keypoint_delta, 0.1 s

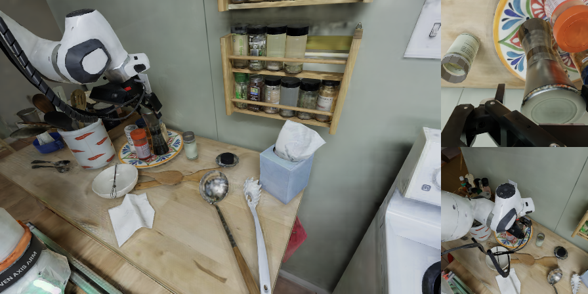R -278 344 690, 15 95 29, -89 0 47, 83. Camera 525, -5 59 81, 100 8 0

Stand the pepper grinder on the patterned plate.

R497495506497501504504501498
